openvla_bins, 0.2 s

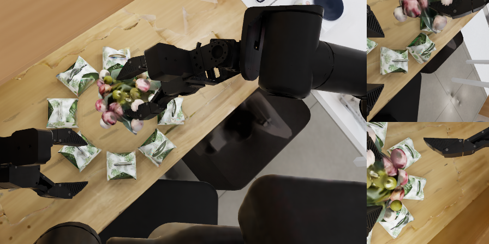R -117 -56 683, -76 23 60, -20 -97 12, 65. L -200 82 650, 45 12 89, 6 98 -17, 70. Camera 841, 27 -18 -95

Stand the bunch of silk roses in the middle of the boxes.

122 132 147 128 128 128 62 128 128 128 128 128 128 165
